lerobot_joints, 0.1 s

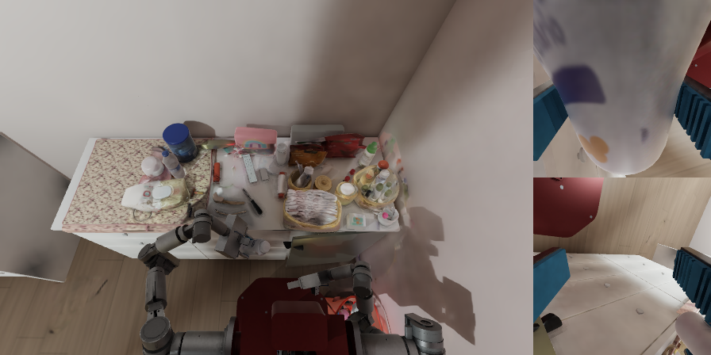R joints 115 -109 62 118 42 -120 47, 200 -46 -5, -10 69 -72, -26 68 68, 74. L joints -144 -67 146 -112 -79 93 29, 328 153 58, -15 -45 -88, -96 27 2, 65. Camera 76 50 1128, 48 3 -88, 1 -100 -2
{"right_j1.pos": 115.2, "right_j2.pos": -108.6, "right_j3.pos": 61.8, "right_j4.pos": 118.3, "right_j5.pos": 42.4, "right_j6.pos": -119.7, "right_j7.pos": 46.8, "right_grip.pos": 100, "left_j1.pos": -144.3, "left_j2.pos": -67.2, "left_j3.pos": 146.3, "left_j4.pos": -111.6, "left_j5.pos": -78.9, "left_j6.pos": 92.5, "left_j7.pos": 28.7, "left_grip.pos": 87}

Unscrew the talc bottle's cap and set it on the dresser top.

{"right_j1.pos": 114.0, "right_j2.pos": -114.0, "right_j3.pos": 65.3, "right_j4.pos": 117.7, "right_j5.pos": 36.9, "right_j6.pos": -124.2, "right_j7.pos": 67.5, "right_grip.pos": 100, "left_j1.pos": -144.3, "left_j2.pos": -67.2, "left_j3.pos": 146.3, "left_j4.pos": -111.6, "left_j5.pos": -78.9, "left_j6.pos": 92.5, "left_j7.pos": 28.7, "left_grip.pos": 33}
